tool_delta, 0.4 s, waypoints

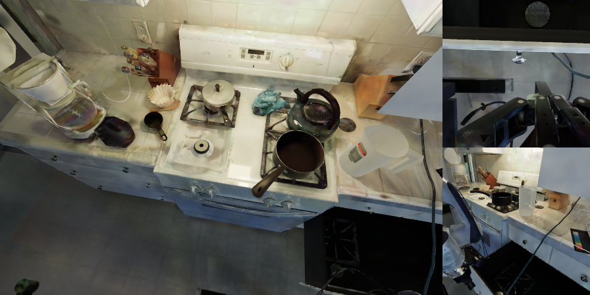R 570 1005 -209, 1 98 19, 99 2 -14, 0. Camera 804, 0 89 47, 100 0 0

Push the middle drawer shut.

R502520529498504503501
